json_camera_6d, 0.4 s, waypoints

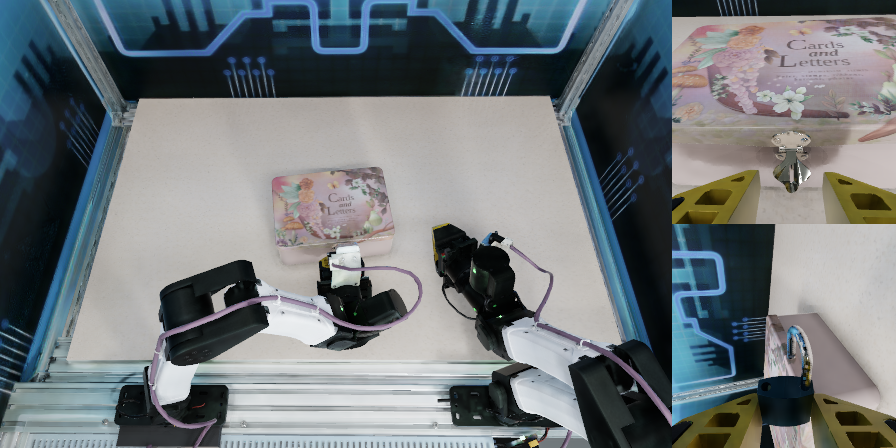R 196 22 959, -34 -61 72, 15 72 68, 23. L 6 73 986, -12 -65 75, 99 -11 7, 32. Camera 967, -1 -50 -86
{"right": {"position": [0.196, 0.022, 0.959], "rotation": [0.930, -0.336, 0.150, 0.149, 0.716, 0.682], "gripper": 0.023}, "left": {"position": [0.006, 0.073, 0.986], "rotation": [-0.034, -0.755, -0.655, 0.992, -0.108, 0.072], "gripper": 0.032}}

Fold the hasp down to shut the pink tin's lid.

{"right": {"position": [0.196, 0.023, 0.959], "rotation": [0.930, -0.336, 0.150, 0.149, 0.717, 0.681], "gripper": 0.000}, "left": {"position": [0.006, 0.075, 0.983], "rotation": [-0.034, -0.769, -0.639, 0.992, -0.106, 0.075], "gripper": 0.032}}
